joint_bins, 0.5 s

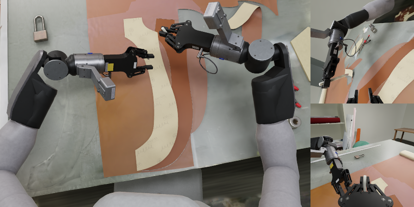R joints 34 25 -16 -93 26 36 54, 524 -15 214, 36 91 -18, 93 -38 -4, 7. L joints -39 43 39 -91 -7 -24 -55, 472 29 132, 20 -92 -35, -62 15 -77, 27. Camera 143 0 851, 27 1 -96, 1 -100 -1

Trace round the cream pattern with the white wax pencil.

137 135 125 122 117 102 135 0 127 111 122 154 69 145 112 100
